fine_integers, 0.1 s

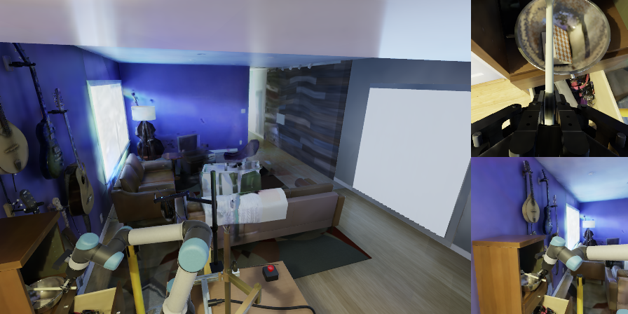R 481 -11 354, 48 -13 -87, -25 -97 0, 11. Camera -14 990 1245, -27 -91 -31, -96 29 0
48071,-1068,35383,29486,-3802,7852,1079

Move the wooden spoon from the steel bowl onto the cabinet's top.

44605,-4199,38291,29732,-2895,7923,43
